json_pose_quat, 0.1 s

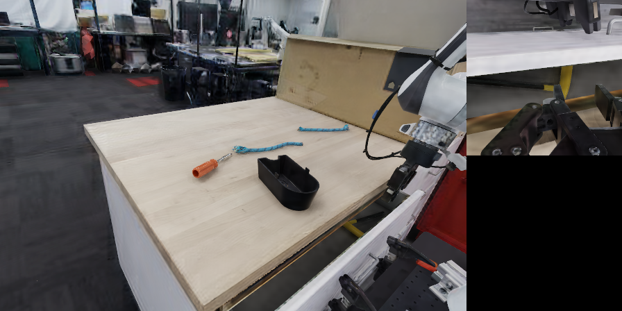R 282 -160 -17, 7 31 -95, -5 95 31, 40. Camera 103 563 385, 68 -56 -47, -59 -80 8
{"arm": {"position": [0.282, -0.160, -0.017], "rotation": [0.037, -0.017, 0.987, 0.157], "gripper": 0.040}}

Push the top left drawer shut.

{"arm": {"position": [0.277, -0.155, -0.011], "rotation": [0.032, -0.010, 0.987, 0.159]}}
